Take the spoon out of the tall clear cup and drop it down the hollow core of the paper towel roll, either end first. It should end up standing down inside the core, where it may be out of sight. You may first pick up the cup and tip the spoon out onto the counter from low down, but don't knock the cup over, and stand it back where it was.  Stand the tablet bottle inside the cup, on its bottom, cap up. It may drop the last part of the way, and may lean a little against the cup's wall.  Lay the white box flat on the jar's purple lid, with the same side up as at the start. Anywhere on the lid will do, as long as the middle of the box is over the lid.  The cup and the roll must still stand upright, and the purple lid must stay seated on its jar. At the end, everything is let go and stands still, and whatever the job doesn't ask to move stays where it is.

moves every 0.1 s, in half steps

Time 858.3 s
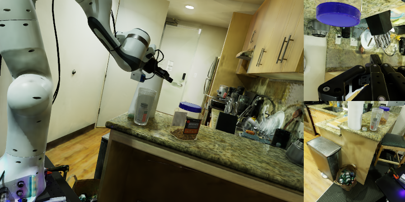C510 R533518513586537536460504592000e411458410

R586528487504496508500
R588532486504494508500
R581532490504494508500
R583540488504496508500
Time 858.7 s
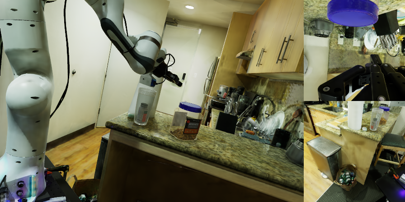C510 R545520508586537536460504591000e419458412

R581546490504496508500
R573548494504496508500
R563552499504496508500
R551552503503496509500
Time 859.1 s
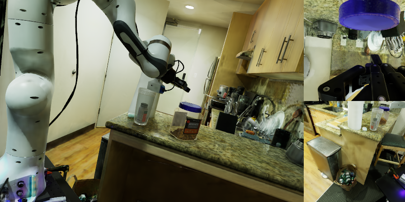C510 R555525505586537536460504592000e427459414

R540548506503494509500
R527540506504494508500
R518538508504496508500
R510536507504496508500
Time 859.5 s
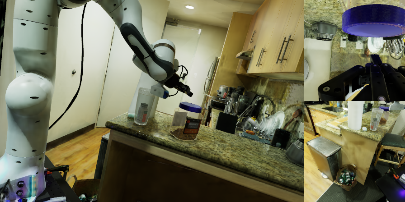C510 R559529505585537537459504591000e431460415

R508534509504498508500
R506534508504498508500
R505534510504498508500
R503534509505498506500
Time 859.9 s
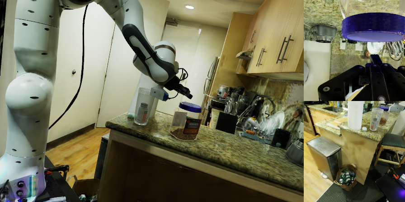C510 R559531504585538537459503591000e433460416

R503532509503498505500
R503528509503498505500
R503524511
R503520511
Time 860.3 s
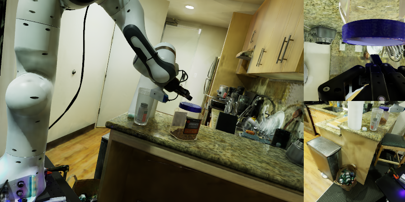C510 R559533504584538537458503591000e433460416

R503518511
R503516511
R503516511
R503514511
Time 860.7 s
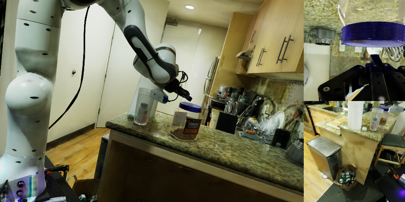C510 R559534504584539538458502591000e434460416

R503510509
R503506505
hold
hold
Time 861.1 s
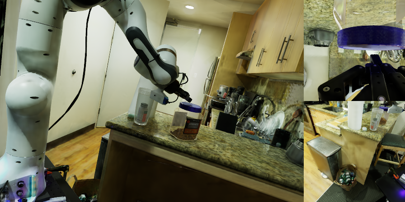C510 R560536506584539538458501591000e436461417

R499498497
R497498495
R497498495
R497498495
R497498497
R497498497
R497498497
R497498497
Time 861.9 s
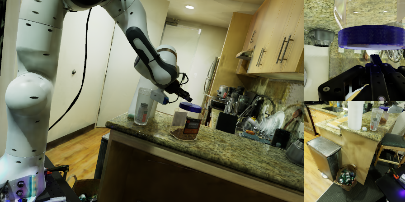C510 R560536506584539538458501591000e436461417

R494488498500500500514
R492478498500500500509
R474458496497500503506
R456444495493500508500
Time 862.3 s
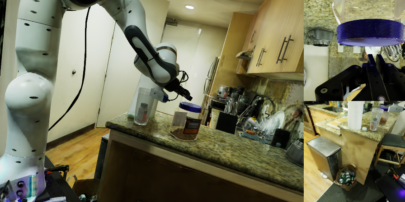C510 R558532506583540539457500590009e433460416

R431446493491502510500
R414454488488502511500
R409472482486502510500
R403486480486502510508
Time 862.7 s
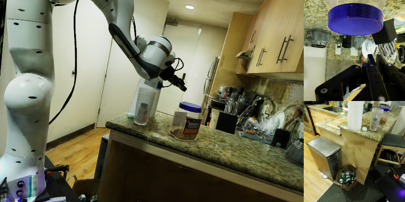C510 R548524509580546538457500590011e424459413

R400494477486504510508
R404500478486504510506
R401504482487506508505
R398508483487506508505
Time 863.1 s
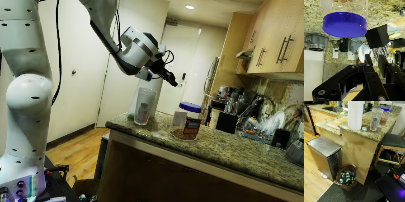C510 R534521510578551537456501590020e412458409

R405512483487506508505
R402516484488508511506
R404518485488508511506
R408520486488506511506
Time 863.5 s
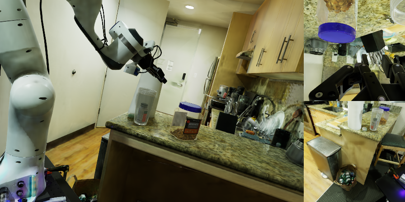C510 R520521512577554535457502590029e403459403

R407524490488506511506
R406528494488506513505
R409530495490506513500
R408534499490506513506
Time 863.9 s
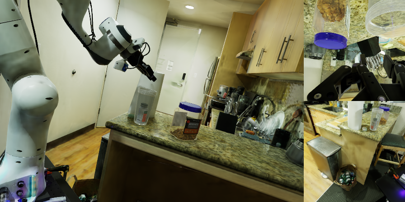C510 R507522514575558533458503591035e399461398

R408538501490506512507
R414540500490506512505
R415546503490508512508
R417552505492510512508
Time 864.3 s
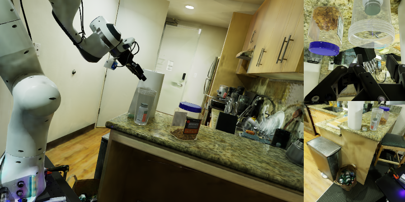C510 R496524517573560532458504590043e396462396

R420554507492510512505
R425564512494512513507
R432572516494512513507
R440576519496512513506
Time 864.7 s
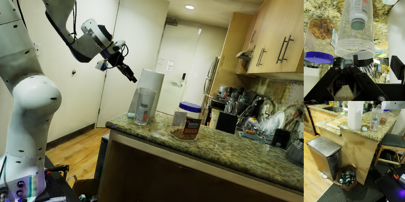C510 R483531522573562529460504591056e395462397

R453588523495512515505
R464594527496512513505
R477590528495512511500
R490592531496514507500
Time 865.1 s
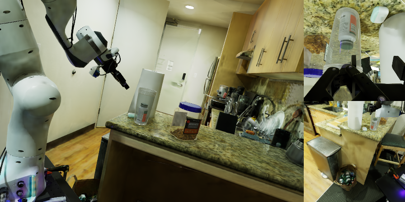C510 R476543526571565528462501593062e398461403

R502594534496514507500
R508590534496512505500
R514594536498512506500
R518598535498512506500
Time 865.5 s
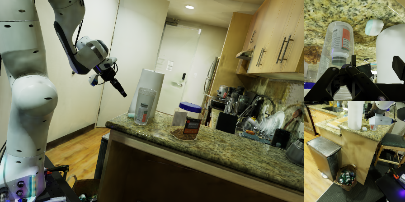C510 R476554531571566526465500594062e405460412

R519594533499512504500
R524590531497510503500
R525582529497510503500
R526572525497508503500
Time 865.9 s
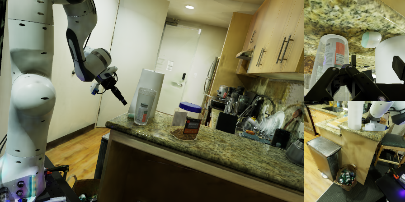C510 R478564535571566525467499595062e415459421

R522556517497508503500
R521546513497506503500
R521538507496506501500
R522534503496506499500
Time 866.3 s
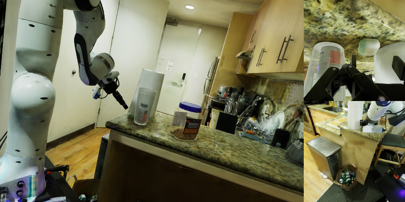C510 R480571538570567525468498595062e424461426

R521532500496506499500
R519532500496504499500
R518528497494504500500
R518526497494504500500
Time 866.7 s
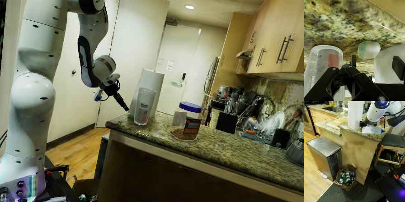C510 R482573539570567525468497595062e427462428

R520526496494506498500
R520524496494504498500
R516524495494504498500
R513520493494504498500
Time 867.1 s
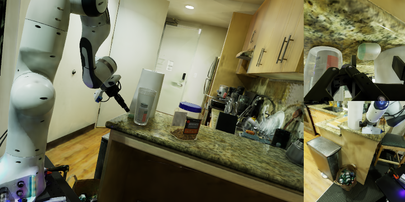C510 R483575539570567525468498595062e429462429

R511518491494506498500
R511514491494506498500
R511514491494506498500
R506514494
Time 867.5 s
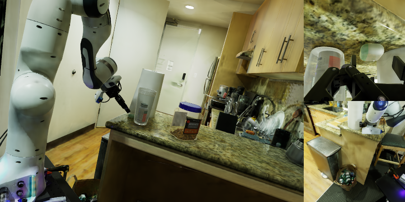C510 R484576539571567523470499595062e430462429

R501510496
R498506499
hold
hold
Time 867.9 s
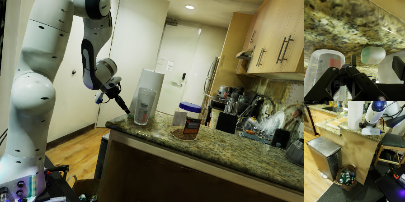C510 R485577538571567521471500596062e431463430

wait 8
R503500499
R506504500
R516510503
R524516505
